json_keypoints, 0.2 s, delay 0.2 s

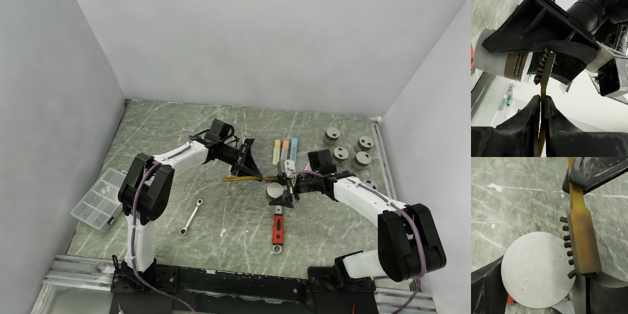R 246 -96 106, 1 93 -36, 100 0 0, 56. L 282 -51 167, -33 -92 -22, 21 -30 93, 6. Camera -109 26 901, 53 0 -85, -1 -100 0
{"right": {"points": [245.8, -207.4, 149.5, 208.7, -95.5, 105.6, 284.2, -95.8, 106.0]}, "left": {"points": [321.0, 58.9, 193.4, 284.3, -55.2, 179.6, 278.8, -47.5, 155.1]}}

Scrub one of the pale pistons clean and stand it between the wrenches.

{"right": {"points": [245.4, -203.2, 151.5, 227.1, -91.4, 108.3, 261.5, -90.9, 108.8]}, "left": {"points": [243.4, 49.3, 199.3, 234.1, -66.5, 167.7, 234.5, -59.7, 148.9]}}
